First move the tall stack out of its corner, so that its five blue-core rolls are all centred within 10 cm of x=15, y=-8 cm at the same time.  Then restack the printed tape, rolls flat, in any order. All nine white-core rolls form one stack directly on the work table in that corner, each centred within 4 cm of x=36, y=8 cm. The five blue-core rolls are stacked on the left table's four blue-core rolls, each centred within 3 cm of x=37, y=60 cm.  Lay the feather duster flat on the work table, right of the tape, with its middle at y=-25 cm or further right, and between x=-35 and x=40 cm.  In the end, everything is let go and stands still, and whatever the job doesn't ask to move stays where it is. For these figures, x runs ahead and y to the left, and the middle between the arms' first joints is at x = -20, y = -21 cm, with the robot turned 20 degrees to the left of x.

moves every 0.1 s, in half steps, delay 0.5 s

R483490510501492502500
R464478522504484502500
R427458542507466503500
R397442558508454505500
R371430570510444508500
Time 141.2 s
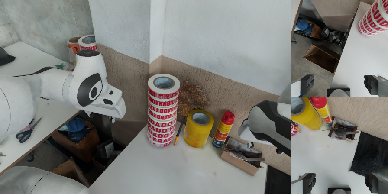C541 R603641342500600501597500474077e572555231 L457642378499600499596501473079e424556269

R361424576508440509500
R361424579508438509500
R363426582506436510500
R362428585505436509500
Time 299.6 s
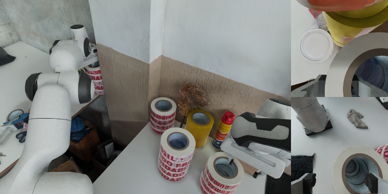C541 R591666338483596476420501560077e582549252 L409664503497599515576492564033e428598376

L533462317495504503490
L586470323497506502490
L632476337498506504490
L654482346498504504490
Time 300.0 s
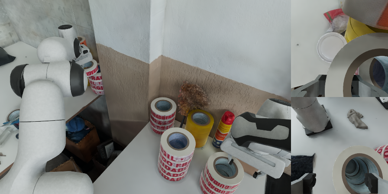C541 R591666338483596476420501560077e582549252 L392660487495599514575494566033e426582366

L660484355
L655484360499500506490
L648484362
L644484367
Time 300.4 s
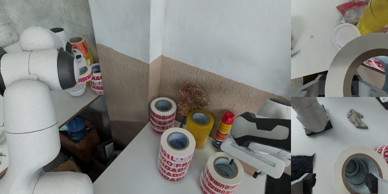C541 R591666338483596476420501560077e582549252 L402658467495599512576496565033e429567352

L640484369
L638484370503500505490
L638486373
L636486374
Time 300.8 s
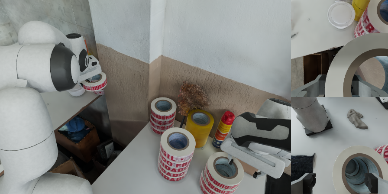C541 R591666338483596476420501560077e582549252 L424659452494599510576498564033e434559340

L635486377
L634488378
L631488382
L630490383507500503490
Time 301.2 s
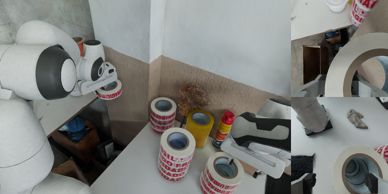C541 R591666338483596476420501560077e582549252 L449660435493599508576500565033e438553327

L631490396507500503490
L631492408507500503490
L624494454505500504490
L617496496505500504490
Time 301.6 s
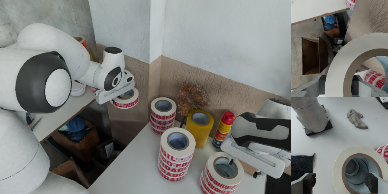C541 R591666338483596476420501560077e582549252 L473660418493599508576500565033e440551319

L601498550
L592502592
L582516614501498506490
L578526619500498507490
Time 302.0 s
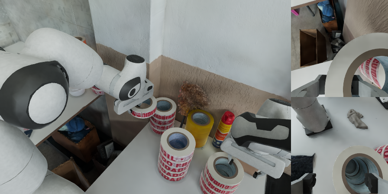C541 R591666338483596476420501560077e582549252 L492661406494599509577499564033e442550317

L561540596498498508490
L547550572498500508490
L527544544498500508490
L517532527500500507490
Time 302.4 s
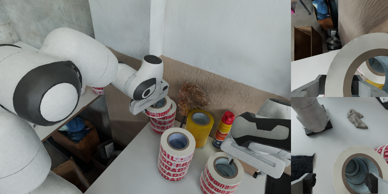C541 R591666338483596476420501560077e582549252 L507661413495599511577497564033e448553324

L508510516501500506490
L505494511503500505490
L502484511506500506490
L501482509506500506490
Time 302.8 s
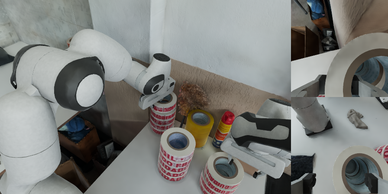C541 R591666338483596476420501560077e582549252 L514669425494599509577498564033e454559336

L500482507506500506490
L499484506503500505490
L499486503
L498488501
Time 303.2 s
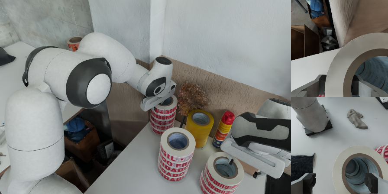C541 R591666338483596476420501560077e582549252 L515672426494599508576499565033e456562340

L496492498
L496494498
L496496498
L496498498
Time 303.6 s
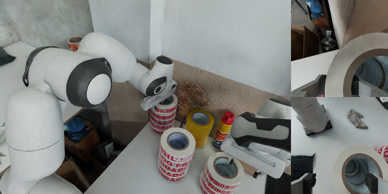C541 R591666338483596476420501560077e582549252 L516671427493599510576499564033e457562340

L498498497
hold
hold
hold
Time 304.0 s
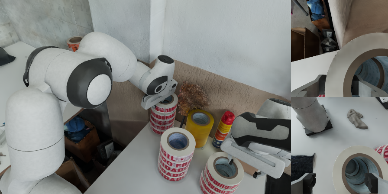C541 R591666338483596476420501560077e582549252 L515671427492599510576500565033e457562340

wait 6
L499508498
L500516500
L501520502
L502522503
L503520505502500499540
L507516507503500498540
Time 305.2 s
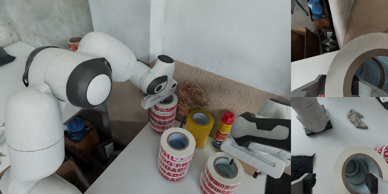C541 R591666338483596476420501560077e582549252 L515670427491599510576500565033e457562339

L508514509503500498540
L506514510503500498523
L505516509503500498505
L505516509
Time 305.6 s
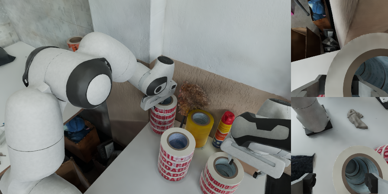C541 R591666338483596476420501560077e582549252 L514672426491599509576502565034e457562339

L504516507
L503518505
L502490503
L501460502
